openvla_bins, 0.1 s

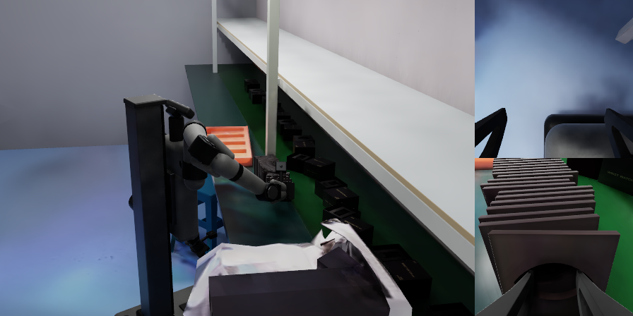R 168 125 1973, 7 2 100, 100 1 -7, 37. L -148 501 2516, 45 69 57, 55 29 -78, 89. Base. Camera 840, 0 -94 -34

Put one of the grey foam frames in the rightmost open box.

127 128 128 129 127 127 129 128 128 128 128 128 128 252 128 128 128
